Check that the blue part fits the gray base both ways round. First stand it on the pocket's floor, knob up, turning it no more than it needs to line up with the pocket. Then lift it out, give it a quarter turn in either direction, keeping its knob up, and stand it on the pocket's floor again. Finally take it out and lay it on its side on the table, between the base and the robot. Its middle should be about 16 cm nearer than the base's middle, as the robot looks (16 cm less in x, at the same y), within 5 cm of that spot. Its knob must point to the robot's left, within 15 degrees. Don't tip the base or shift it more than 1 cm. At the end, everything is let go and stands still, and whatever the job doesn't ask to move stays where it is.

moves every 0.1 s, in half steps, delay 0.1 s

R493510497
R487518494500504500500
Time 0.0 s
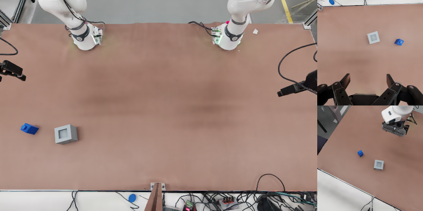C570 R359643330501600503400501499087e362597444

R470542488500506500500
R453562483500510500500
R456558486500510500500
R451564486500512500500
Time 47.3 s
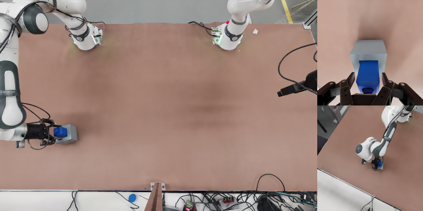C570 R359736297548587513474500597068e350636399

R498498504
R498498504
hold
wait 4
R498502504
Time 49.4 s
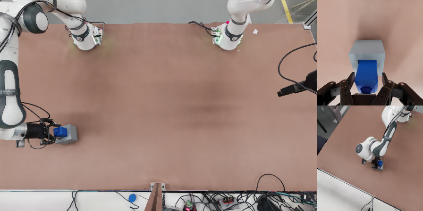C570 R359736298548587514474499597067e350635399

R499502497498500499460
R499502497498500499460
R499502497498500499460
R499502497498500499460
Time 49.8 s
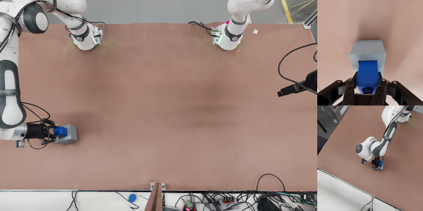C570 R359736297548587514474499597047e350635399

hold
hold
hold
hold
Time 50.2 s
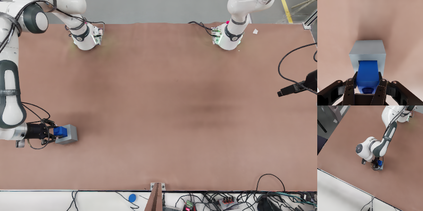C570 R359736297548587513474499597047e350635399

R498496499
R496492498
R496492498
R496492498
R498492499
R500492500
R503492499
R503492499
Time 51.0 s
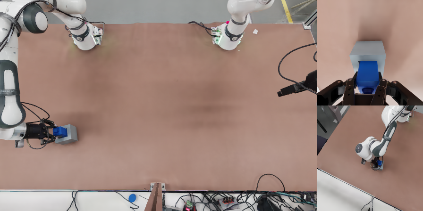C570 R358736297548587513474500597047e350635399

R504494500
R504494500
R504496502
R504498502
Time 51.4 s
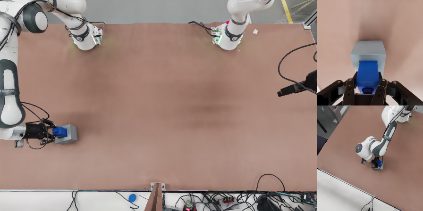C570 R358735297548587513474500597047e350635399

hold
hold
R502494501
R502488501
R502478501
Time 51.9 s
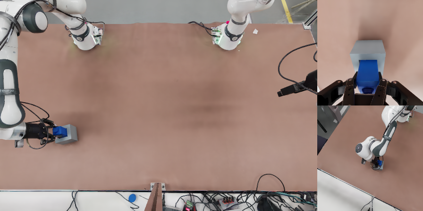C570 R359735297548587513474500596047e350634400

R501472498
R501472498
R498474499
R498470499
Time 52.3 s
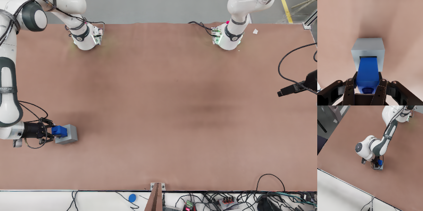C570 R359731297548587513473500596047e350633400

R497464501503502503490
R497466516500504513490
R496470529500506524490
R494484552498508539490
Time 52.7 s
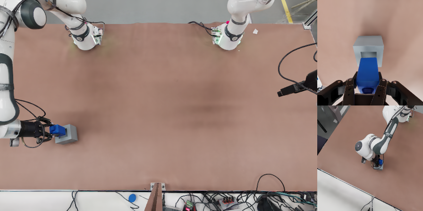C570 R359727298548587513473501596047e350631402

R495496573496510551490
R497504589494510557490
R497504598493510558490
R494502603491510558490
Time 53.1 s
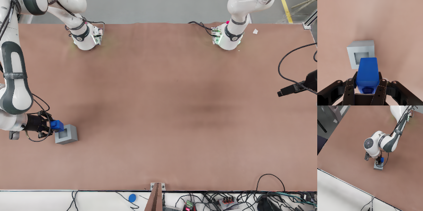C570 R359725305527596510476496597047e358619410

R491500601491510558490
R488500598490510555490
R488498593488510554490
R489502585487508553490
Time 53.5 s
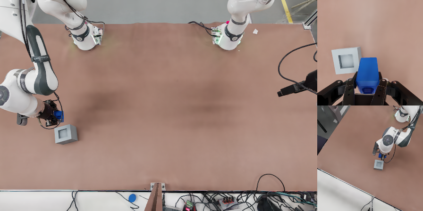C570 R359726317502600508481492598047e365609421

R492506575487508553490
R494520557487508553490
R495532540486508551490
R494544522486506551490
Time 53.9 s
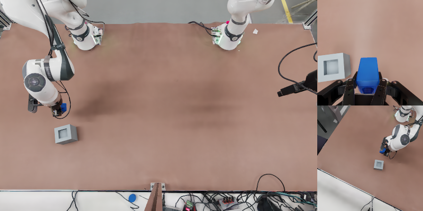C570 R357728330470595505488491599047e370603430

R494552508486506551490
R493560501487506553490
R493564497488506554490
R492564494489506557490
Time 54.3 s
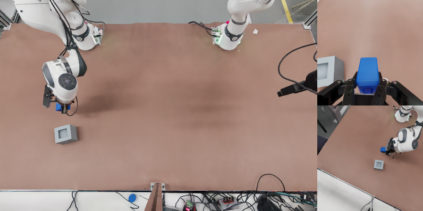C570 R357736336447585502493493600047e377605428

R491560487489506559490
R492556479489504559490
R493552472487504558490
R493536468489502543490
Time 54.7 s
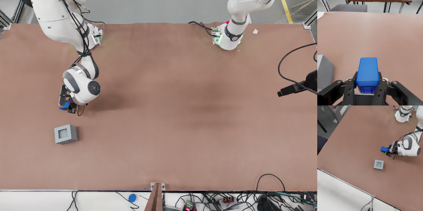C570 R356745340427568503499494600047e387613421

R494532466489500534490
R493524464489498528490
R491518467489498524490
R493510468492498518490
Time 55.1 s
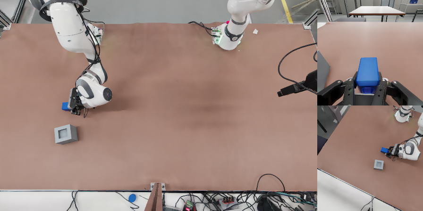C570 R356752340418557504501496600047e396622416

R496508470492496514490
R498508471493496510490
R498510471491496509490
R497512472492496507490
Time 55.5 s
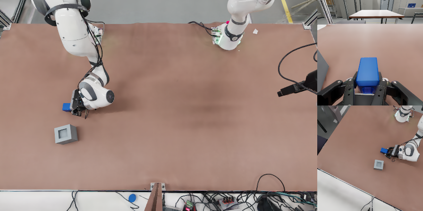C570 R356755340415553504502496600047e398626414

R499512473492496507490
R499514473492494507490e534530498
R502510472493494506490e531528499
R502506472493494506490
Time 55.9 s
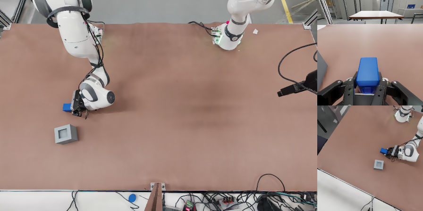C570 R355757340414552503502497600047e399628413

R505504476494496504490
R505502476494498504490
R505502476493498501490
R504502478493498501490
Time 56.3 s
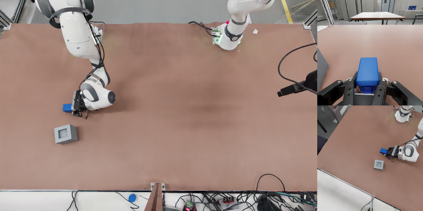C570 R355757339414550502501497600047e401629413

R504504482
R503504488
R503504495
R503504499
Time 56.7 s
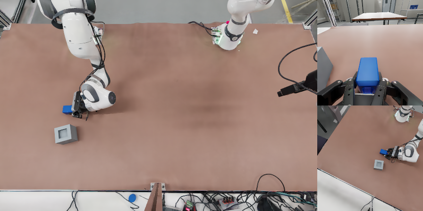C570 R355757336413550500500500600047e402630413

hold
hold
hold
hold
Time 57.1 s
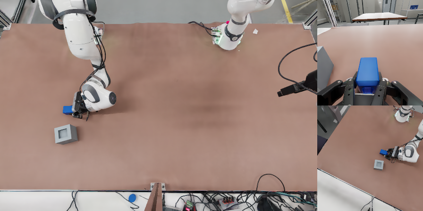C570 R355757336413549499500500600047e403631413

hold
hold
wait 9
R500498504502500501527
R500496504502500501527
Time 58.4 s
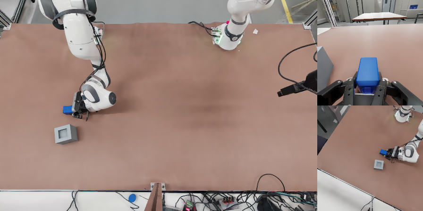C570 R355757336413550500500500600047e403631413

R503488503502500501540
R505480503502500501534
R515456500502500501522
R524432500502500501510
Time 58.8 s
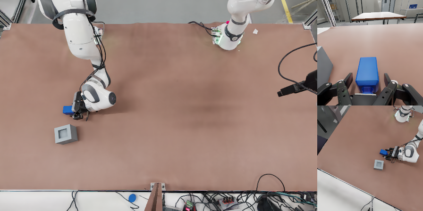C570 R356757336414550500501500600082e403630414

R534408502
R542392504
R541394506
R538400509
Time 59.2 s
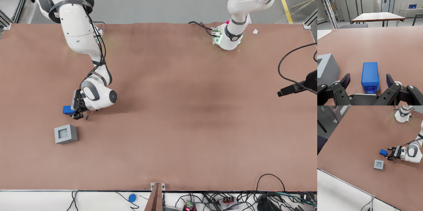C570 R361746335414551501501500600087e402625417

R526424510
R516444509
R507466510
R500482509
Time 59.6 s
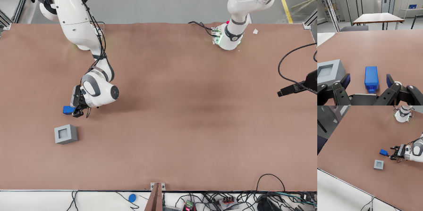C570 R365735335414551501501501600087e400620422

R498488510
R496490509
R496490509
R497490507
R499490506
